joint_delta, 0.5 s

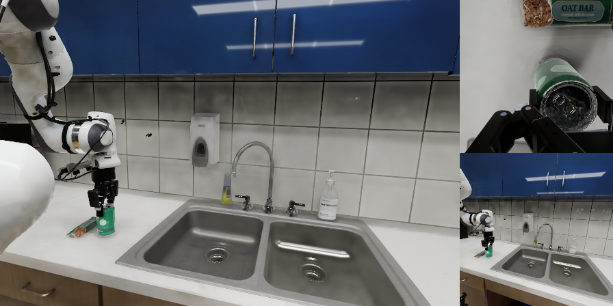R joints 47 25 -21 -118 13 139 94, 527 259 88, -1 -1 -100, 98 20 -2, 59. Camera -101 -347 432, 96 24 -15, 25 -97 3

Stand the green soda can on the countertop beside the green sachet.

R489506511507507512499459
